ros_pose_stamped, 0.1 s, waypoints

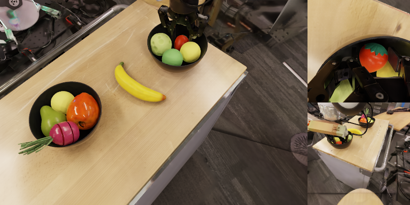R 628 227 34, 9 0 -100, 95 29 9, 52. Camera 879 -195 553, -30 35 -89, 76 65 0
pose: {position: {x: 0.6279, y: 0.2269, z: 0.0341}, orientation: {x: 0.595, y: 0.802, z: 0.027, w: 0.036}}
gripper: {position: 0.0517}

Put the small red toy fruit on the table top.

pose: {position: {x: 0.6337, y: 0.2296, z: 0.0295}, orientation: {x: 0.596, y: 0.802, z: 0.030, w: 0.038}}
gripper: {position: 0.0023}
